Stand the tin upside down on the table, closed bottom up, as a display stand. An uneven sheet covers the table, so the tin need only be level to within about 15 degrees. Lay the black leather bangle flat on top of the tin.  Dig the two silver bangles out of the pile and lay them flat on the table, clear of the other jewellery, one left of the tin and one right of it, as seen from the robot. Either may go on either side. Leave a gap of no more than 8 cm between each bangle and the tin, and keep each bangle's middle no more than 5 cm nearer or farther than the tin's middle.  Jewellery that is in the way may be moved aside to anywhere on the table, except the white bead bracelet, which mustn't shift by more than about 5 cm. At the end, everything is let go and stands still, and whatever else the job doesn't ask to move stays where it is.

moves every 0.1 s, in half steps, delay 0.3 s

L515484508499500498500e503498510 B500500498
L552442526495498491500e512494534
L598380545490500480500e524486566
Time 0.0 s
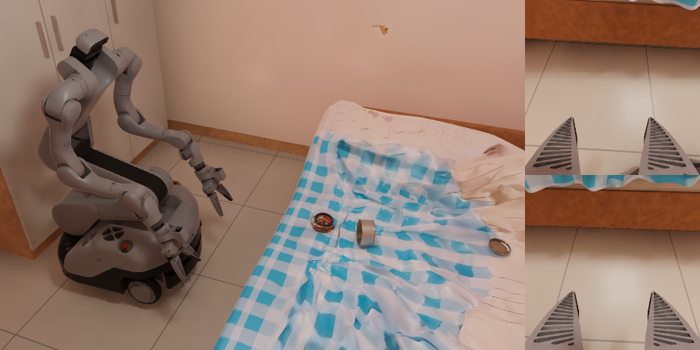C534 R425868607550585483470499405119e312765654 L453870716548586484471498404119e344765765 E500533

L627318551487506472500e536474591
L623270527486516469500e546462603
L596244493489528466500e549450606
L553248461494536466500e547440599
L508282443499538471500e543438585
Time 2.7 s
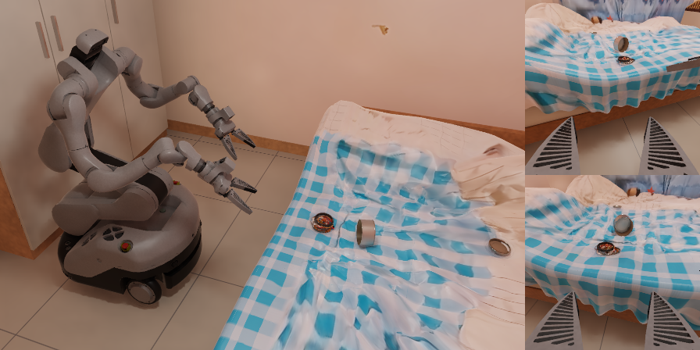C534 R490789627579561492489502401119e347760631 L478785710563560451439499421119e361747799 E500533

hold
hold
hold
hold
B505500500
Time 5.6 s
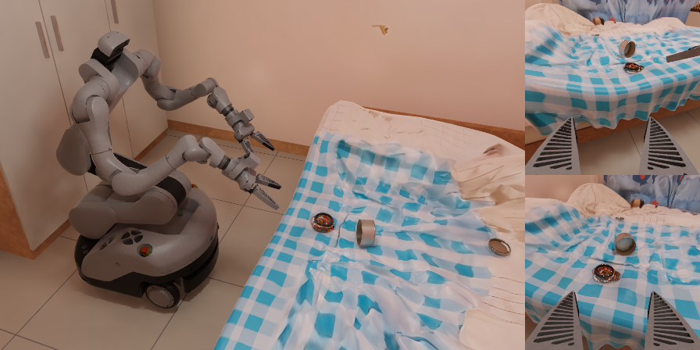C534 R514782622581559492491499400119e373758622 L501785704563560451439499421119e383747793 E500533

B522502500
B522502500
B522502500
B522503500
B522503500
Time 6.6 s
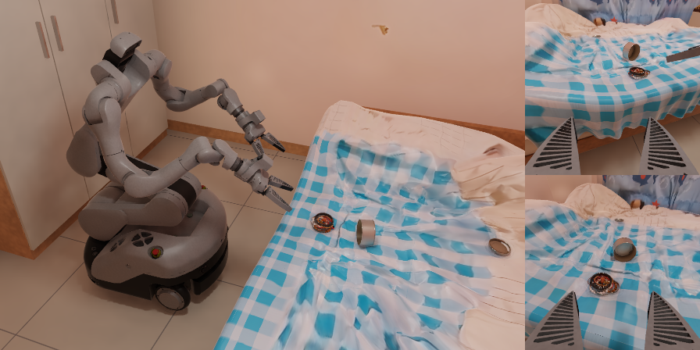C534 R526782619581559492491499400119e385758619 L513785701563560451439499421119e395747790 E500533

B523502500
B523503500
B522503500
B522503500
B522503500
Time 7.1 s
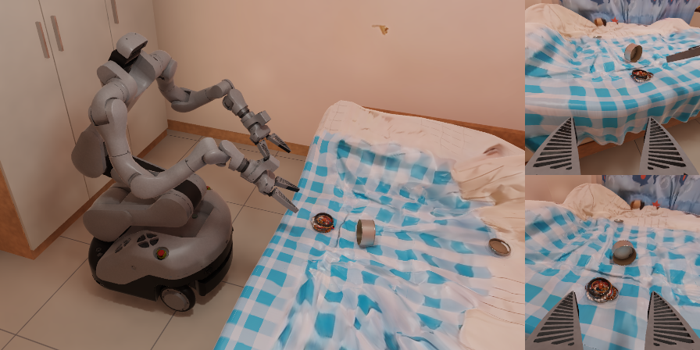C534 R532782617581559492491499400119e391758617 L519785699563560451439499421119e401747788 E500533

B522502500
B522502500
B522502500
B522502500
B522503500
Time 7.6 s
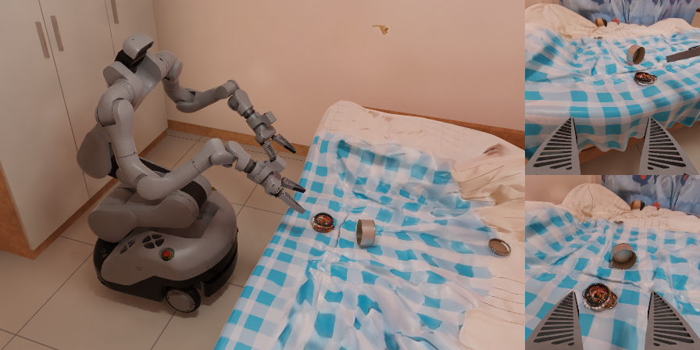C534 R538782616581559492491499400119e397758616 L525785697563560451439499421119e407747787 E500533

B522503500
B522503500
B522503500
B522502500
B522502500
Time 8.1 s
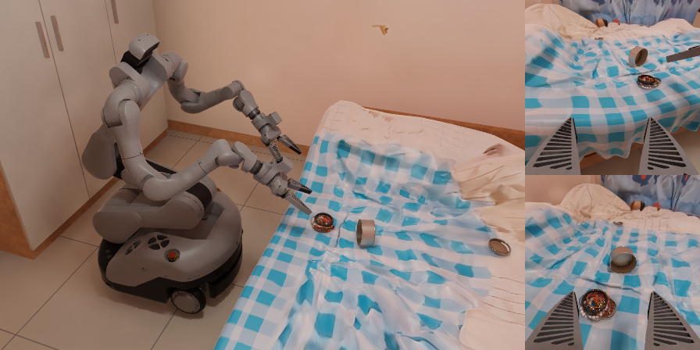C534 R544782614581559492491499400119e403758614 L531785696563560451439499421119e413747785 E500533

B522502500
B522502500
B522503500
B522503500
B522503500
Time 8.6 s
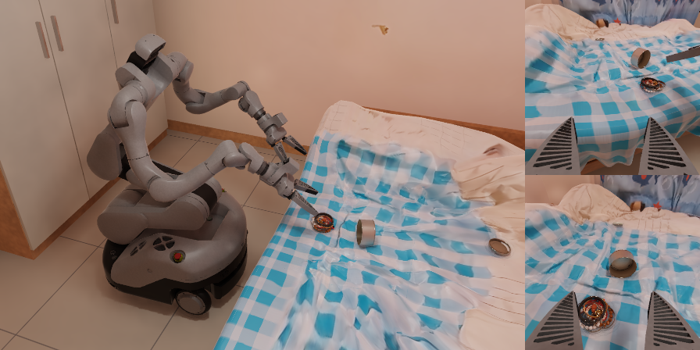C534 R550782613581559492491499400119e409758613 L537785694563560451439499421119e419747784 E500533

B522503500
B522502500
B522502500
B522502500
B523503500
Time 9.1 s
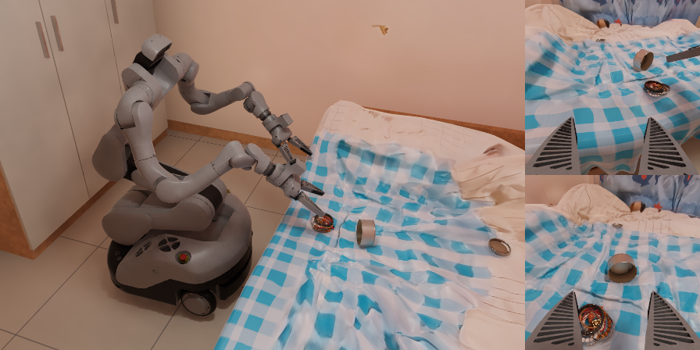C534 R556782611581559492491499400119e415758611 L543785693563560451439499421119e425747782 E500533

B523503500
B523503500
B522503500
B522502500
B522502500
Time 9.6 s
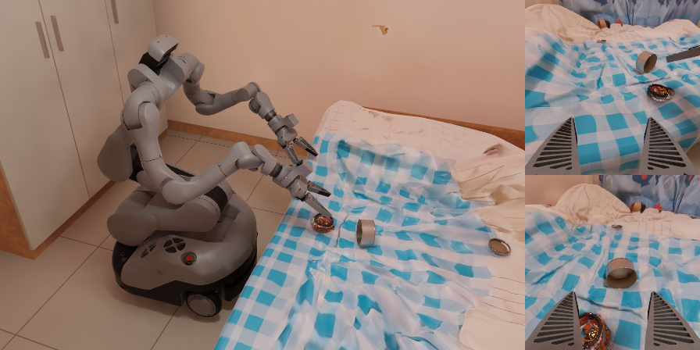C534 R562782610581559492491499400119e421758610 L549785691563560451439499421119e431747781 E500533

B522502500
B522502500
B522503500
B522503500
B522503500
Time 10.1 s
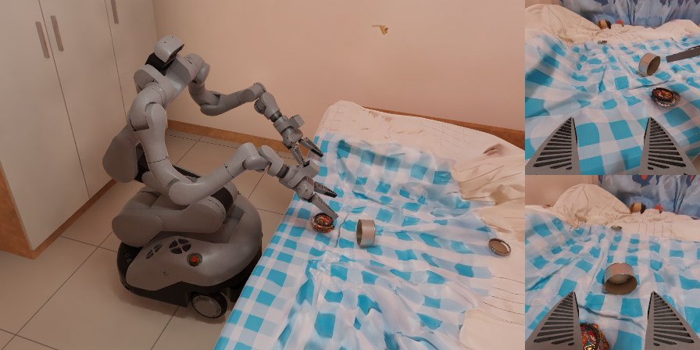C534 R568782608581559492491499400119e427758608 L555785690563560451439499421119e437747779 E500533

B522503500
B522502500
B522502500
B522502500
B522502500
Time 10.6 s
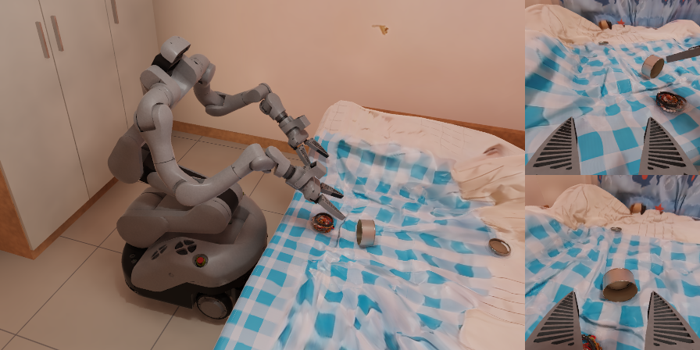C534 R574782607581559492491499400119e433758607 L561785688563560451439499421119e443747778 E500533

B522503500
B522503500
B522503500
B522503499
B522502500
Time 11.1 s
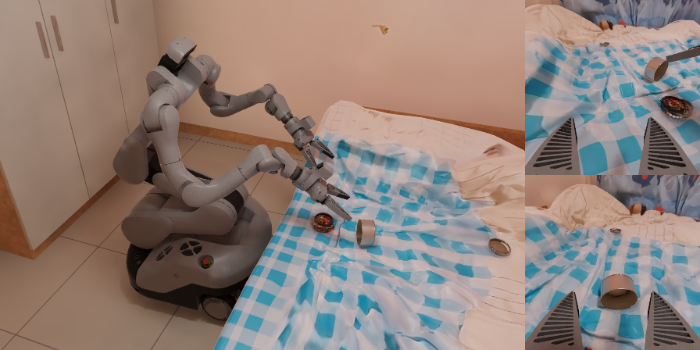C534 R580782605581559492491499400119e439758605 L566785687563560451439499421119e449747776 E500533

B517502500
B513502500
B508502500
hold
hold
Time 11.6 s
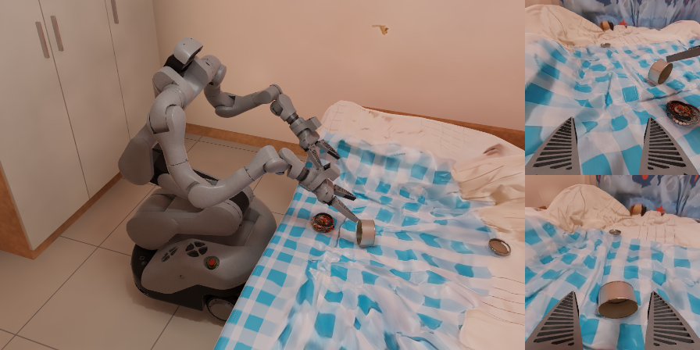C534 R586782604581559492491499400119e444758604 L572785685563560451439499421119e455747775 E500533

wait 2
R506510498502498506500
R511520495502496512500
R515518493502498512500
R517516493502498512500
R517518495502496512500e539470469
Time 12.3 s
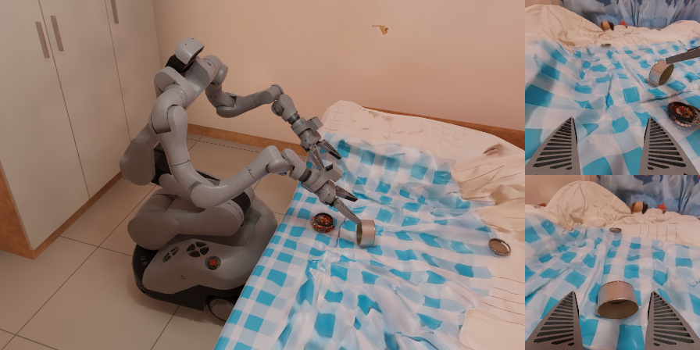C534 R587784603579561493492499400119e447757603 L573785685563560451439499421119e456747775 E500533

R515514495501496510500e534470460
R518512478499500511500
R519516481500498513500
R515516493501496510500
R516516497503498510500e530468474
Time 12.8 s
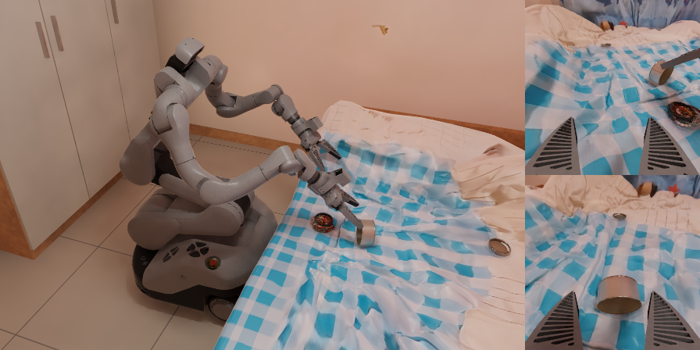C534 R590790602571570496496499400119e456751598 L573785685563560451439499421119e456747775 E500533

R516520497501498510500e531464472
R522510476498500507500
R519508488500500506500
R517510495
R518510497501500502500e517478488
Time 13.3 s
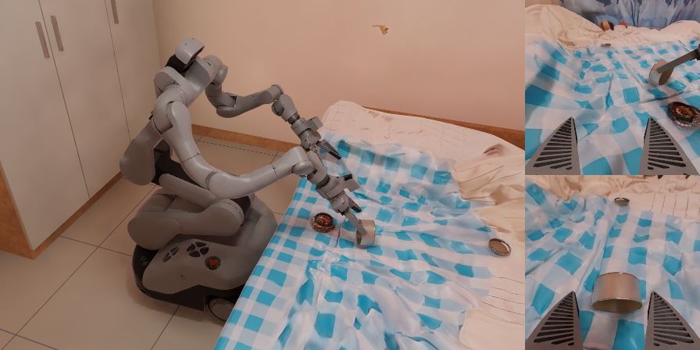C534 R593797602564577499499500400119e464744594 L573785685563560451439499421119e456747775 E500533

R516510497501500504500e516478485
R517502488
R515502495
R512508498501500502500
R512508498
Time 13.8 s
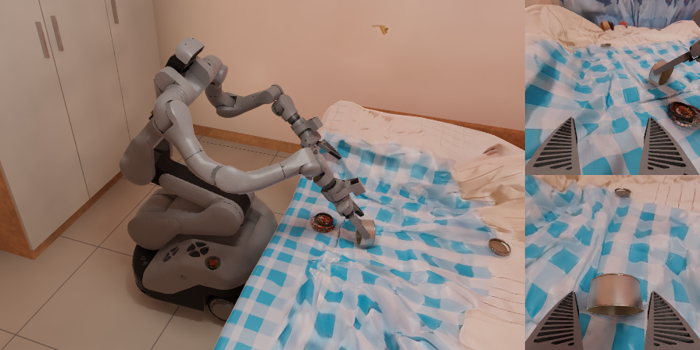C534 R596801601560580499499500400119e468739592 L573785685563560451439499421119e456747775 E500533

R512502498
R510502499e508488491
R508502500e507486489
R512498490498502501500
R510502493
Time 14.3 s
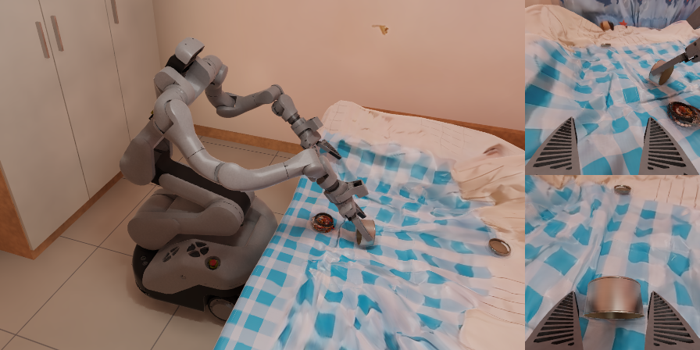C534 R598803601559581500500500400119e471736593 L573785685563560451439499421119e456747775 E500533

R509500501
R508500500
R508502500
R508502500
R508502500500500500500
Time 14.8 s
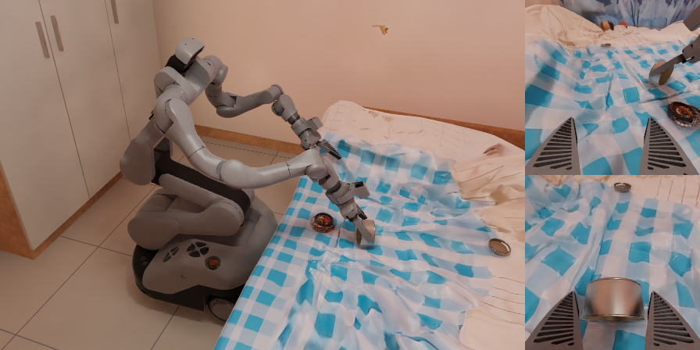C534 R599804600558582499499500400119e472735592 L573785685563560451439499421119e456747775 E500533

R508500500e509488495
R508500500e507488496
R510496493500502500500
R507500496
R507500502
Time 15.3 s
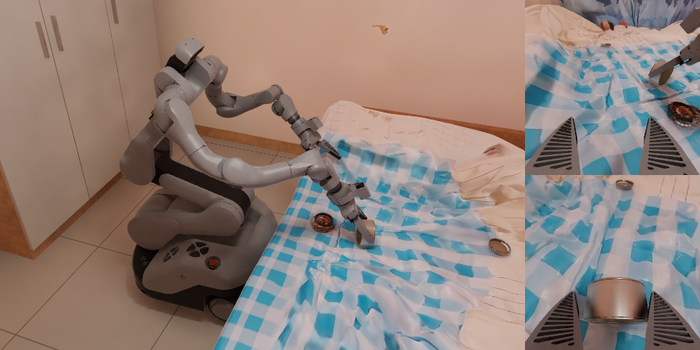C534 R600806601557582500500500400119e473734592 L573785685563560451439499421119e456747775 E500533

R507502502
R506500500
R506498500
R504498501
R504498499
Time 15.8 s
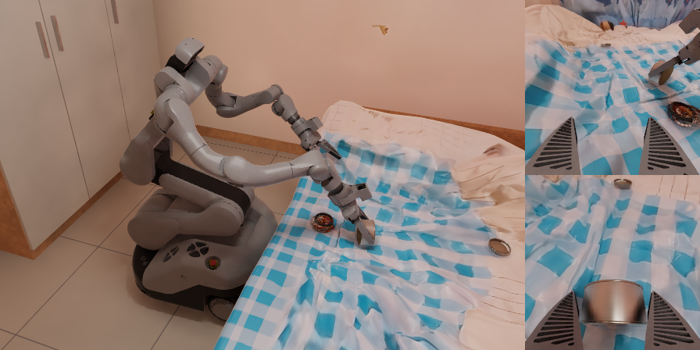C534 R600806600557582499499500400119e474732592 L573785685563560451439499421119e456747775 E500533

R504498499
R504498499
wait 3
R500500500501500502495
R500500500501500502495
R500498500500500500495
R498502501500500500495
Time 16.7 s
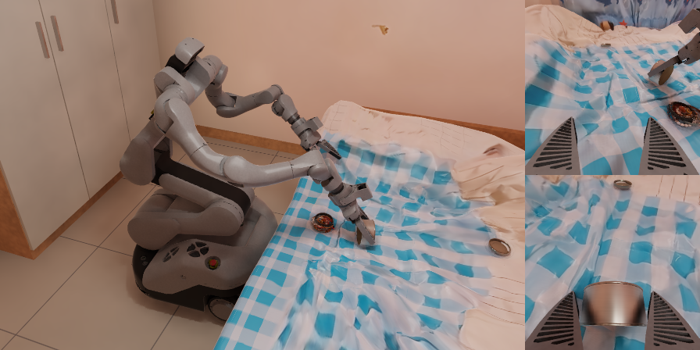C534 R601806600557582499499500400118e474732592 L573785685563560451439499421119e456747775 E500533

R498502499500500500495
R499502496500500500495
R499500498500500500495
R500500500500500500495
R500500500500500500495
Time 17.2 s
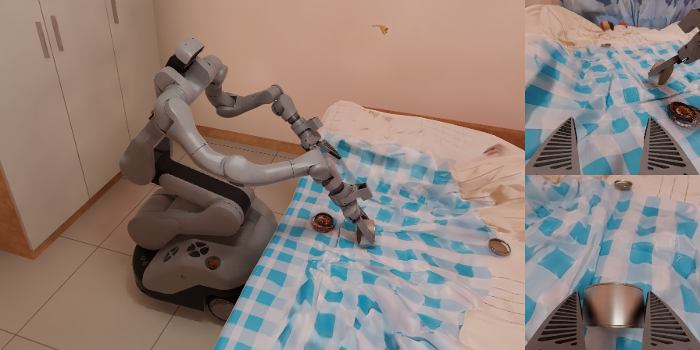C534 R601806600557582500499500400108e474732593 L573785685563560451439499421119e456747775 E500533

R500500500500500500495
R502488499501500498508
R504476501500498494500
R502474501500498492500
R506478505502496480500
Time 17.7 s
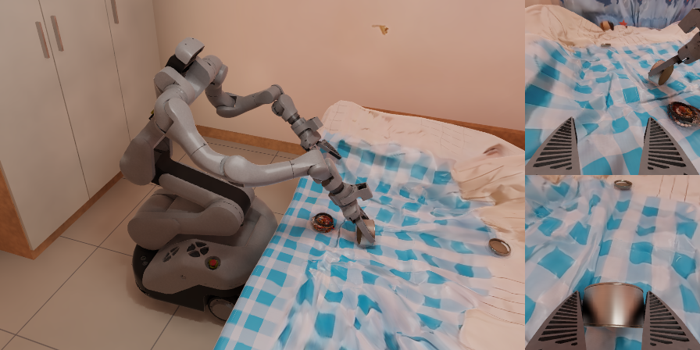C534 R601806600557582500499500400106e473733592 L573785685563560451439499421119e456747775 E500533

R512480505505492469500
R511486501505492467500
R508488500503492468500
R507488504504492465500
R507488504504492465500
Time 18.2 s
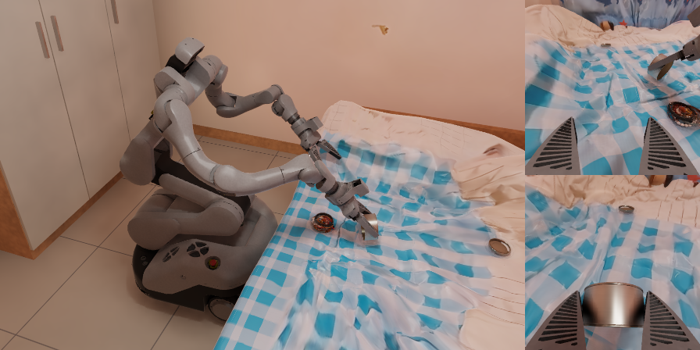C534 R604799601571571503504501400106e464739586 L573785685563560451439499421119e456747775 E500533

R507490504504490465500
R510486505504490465500
R509486501503492468500
R509486503505492467500
R505494503502496480500
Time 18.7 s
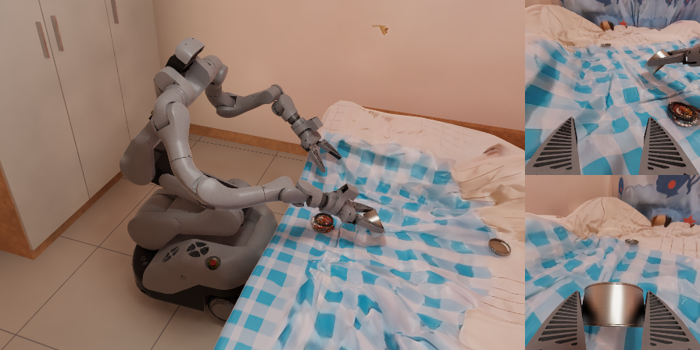C534 R608794602589545512513501401106e449747580 L573785685563560451439499421119e456747775 E500533

R499502504502500493500
R499498504
hold
hold
hold
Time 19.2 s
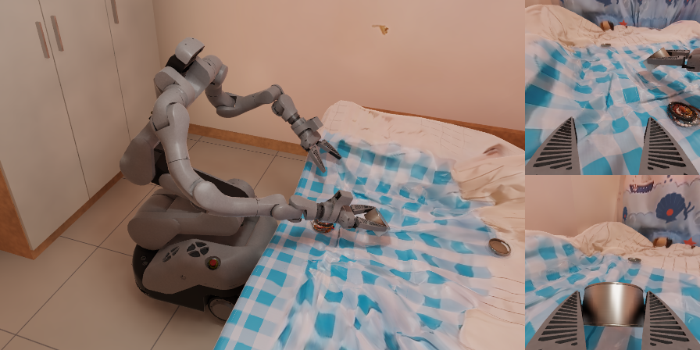C534 R609792602595528516517500401106e444751582 L573785685563560451439499421119e456747775 E500533

hold
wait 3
R498512499
R496524499
R494526502
R488522502
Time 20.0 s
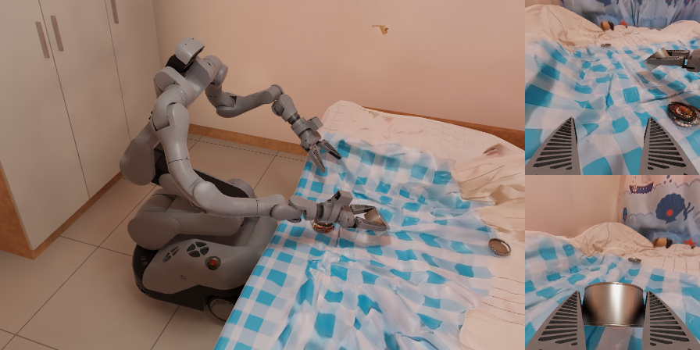C534 R609792602595527516516500401106e444751583 L573785685563560451439499421119e456747775 E500533

R481518500
R479518498
R480516498
R483514499
R483512499
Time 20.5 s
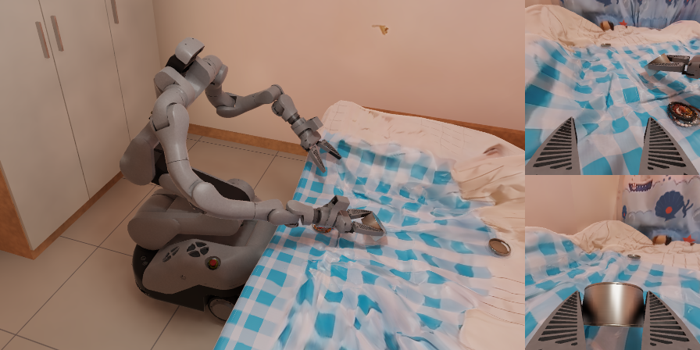C534 R607797602595528516516500401106e442753584 L573785685563560451439499421119e456747775 E500533

R485510498
R487512500
R489512499
R489512499
R491512499
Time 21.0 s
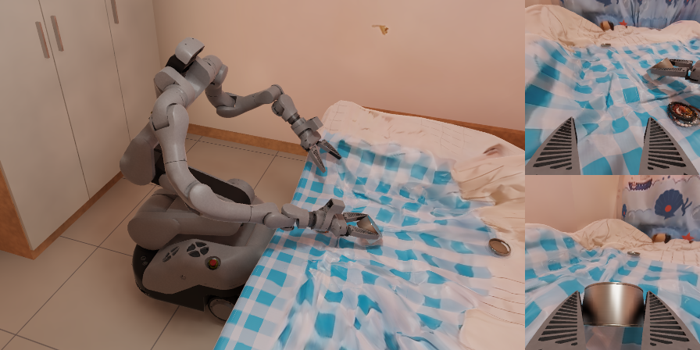C534 R603800601595528516516500401106e439754583 L573785685563560451439499421119e456747775 E500533

R491512499
R491510499
R494508500
R494510500
R494514500
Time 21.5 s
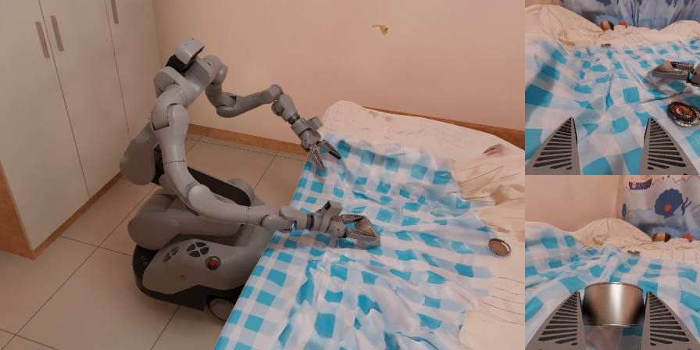C534 R601802601595527516516500401106e437754583 L573785685563560451439499421119e456747775 E500533

R494514500
R493516498
R491518499
R492518500
R492518500
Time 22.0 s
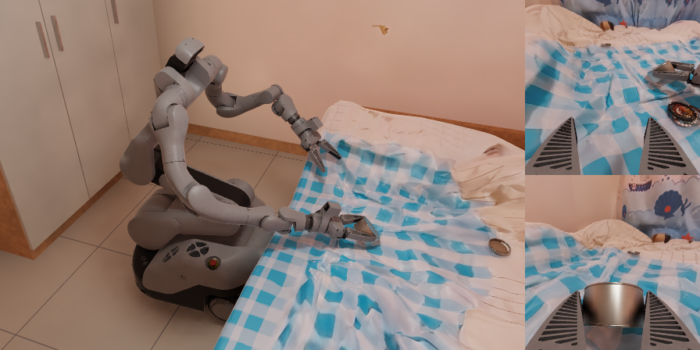C534 R600803601595526516516500401106e437754584 L573785685563560451439499421119e456747775 E500533

R492520500
R492520500
R492520502
R492520502
R493518504
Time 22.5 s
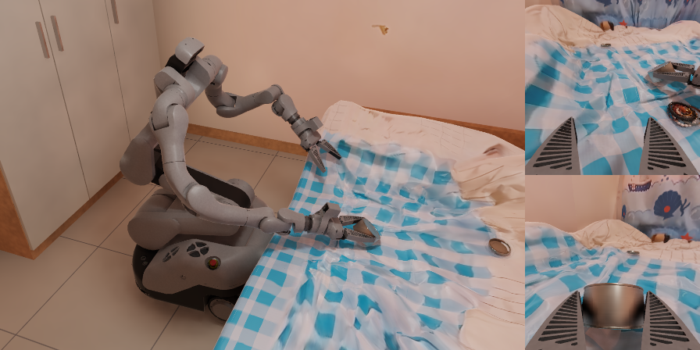C534 R600804600595526516516500401106e436755584 L573785685563560451439499421119e456747775 E500533

R493516504
R493514504
R495510504
R497508505
R497506505
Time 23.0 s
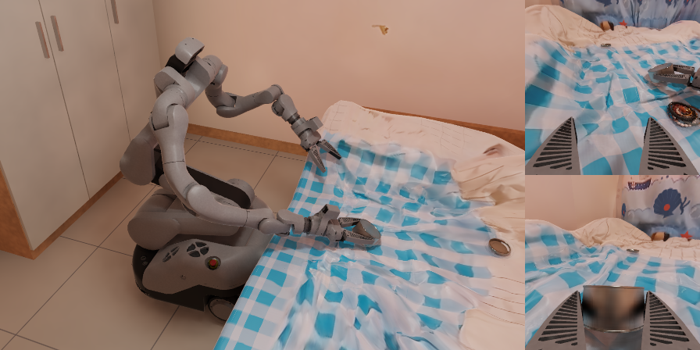C534 R599806600595527515516500401106e436755584 L573785685563560451439499421119e456747775 E500533

R497506503
R499504502
R498504501
R498504501
R498504501
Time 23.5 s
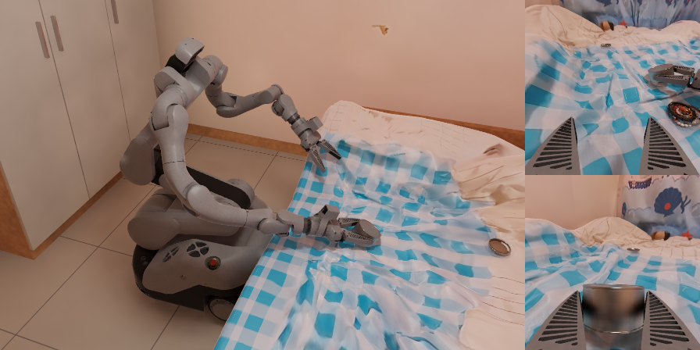C534 R599806600595527516516500401106e436755584 L573785685563560451439499421119e456747775 E500533

R498504501
hold
R496506499
R494508500
R493510498
R493508498
R495504497
R497500497
R499498496
R499498496
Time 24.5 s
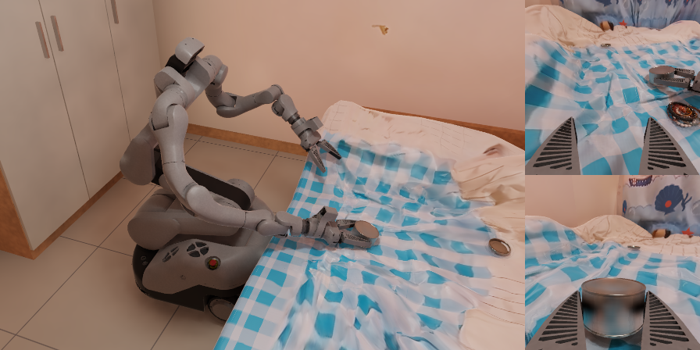C534 R597809600595528516516500401105e435755585 L573785685563560451439499421119e456747775 E500533

R498498494
R498498494
R499496496
R501496496
R501496496
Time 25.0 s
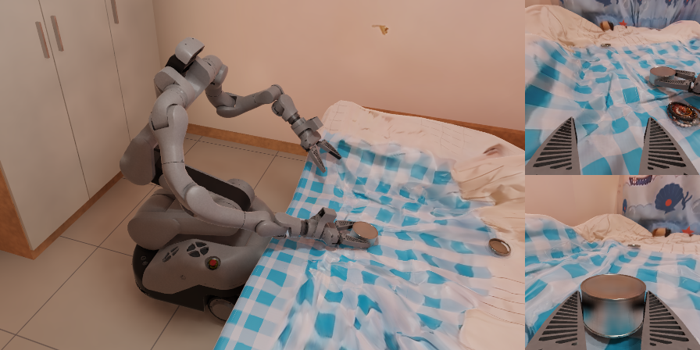C534 R596810600595528516517500401105e434756585 L573785685563560451439499421119e456747775 E500533

R501496496
R499496496
R499496496
R501496497
R501494497
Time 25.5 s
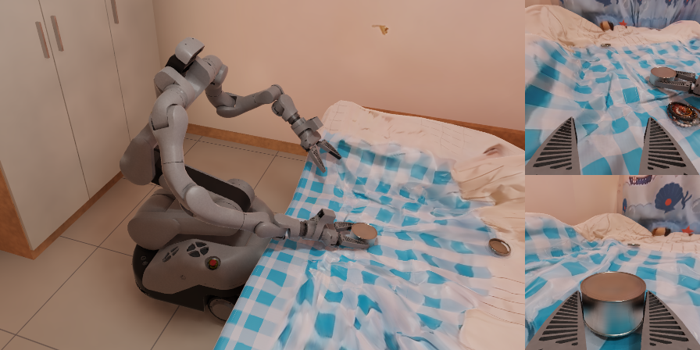C534 R595812600595528516517500401104e434756585 L573785685563560451439499421119e456747775 E500533

R503492497
R503490497
R504490499
R504490499
R503492497
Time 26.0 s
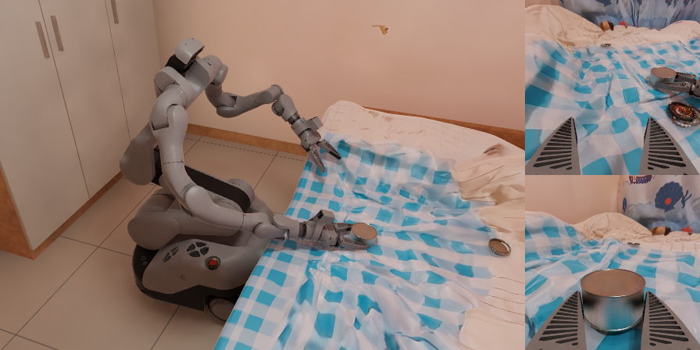C534 R594813600594529516517500401104e434756585 L573785685563560451439499421119e456747775 E500533

R503494497
R501496497
R501496497
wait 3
R502500499500500500516
R502500499500500500516
R500500500500500500509
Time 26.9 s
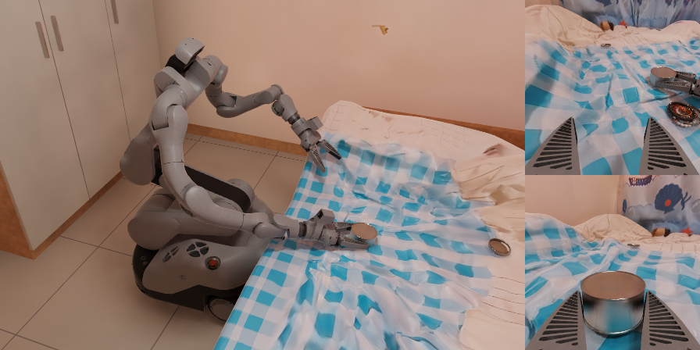C534 R595812600595528516516500401104e434756585 L573785685563560451439499421119e456747775 E500533

hold
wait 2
R496490499499504509500
R492478496498510515500
R487476498499512517500
R487490500500508513500
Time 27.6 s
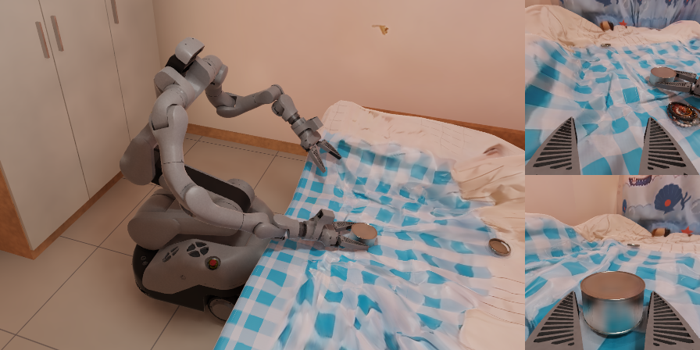C534 R595811600595529515516500401119e433756584 L573785685563560451439499421119e456747775 E500533

R488490502500506513500
R487484498499510517500
R487476500500512519500
R492482502500508513500
R490482503499506511500
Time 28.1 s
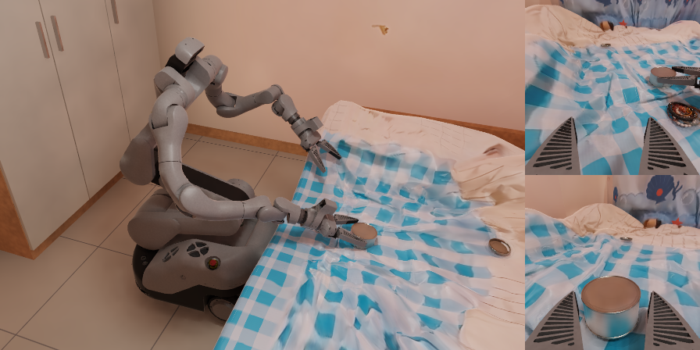C534 R593806599591540506507501400119e432753579 L573785685563560451439499421119e456747775 E500533

R488480502500510515500
R490474503499510517500
R494480508500506513500
R499488509
R498500507
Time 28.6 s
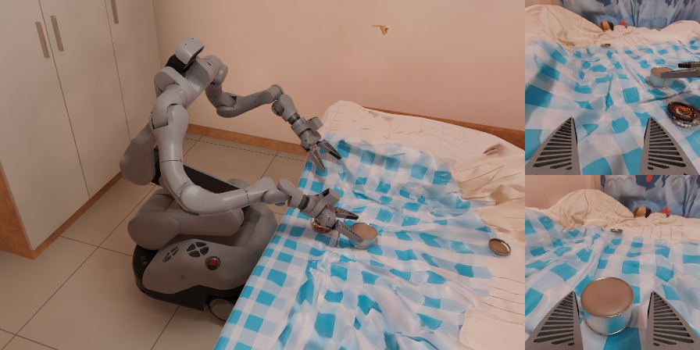C534 R590800597586552497496500400119e435752578 L573785685563560451439499421119e456747775 E500533

R497502505
R497502505
R497502505
R497502505
hold
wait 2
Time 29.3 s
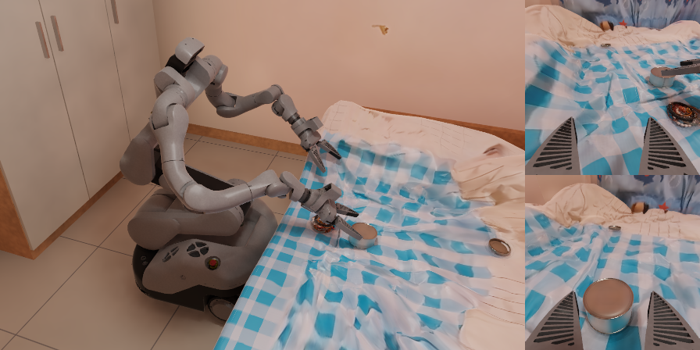C534 R590798598584555495495500400119e438751578 L573785685563560451439499421119e456747775 E500533

hold
R486508515e491506505
R449526553498498501500e464522518
R406540596496496501500e430538532
R373538619e406544542
R363526618e397540545
R376512595503500501500e406528542
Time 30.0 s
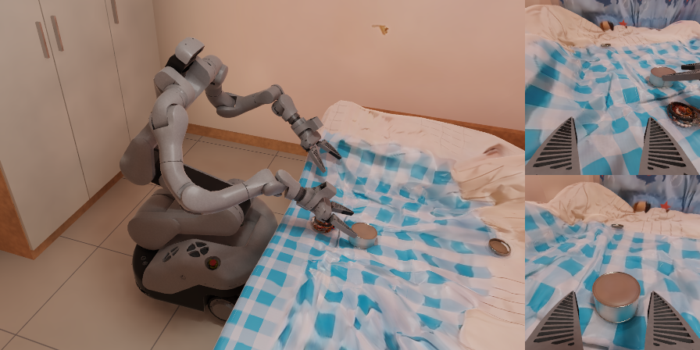C534 R583800605584555495495499400119e433753580 L573785685563560451439499421119e456747775 E500533

R418502559504502501500e435516528
R461502524e471506513
R490502503
hold
hold
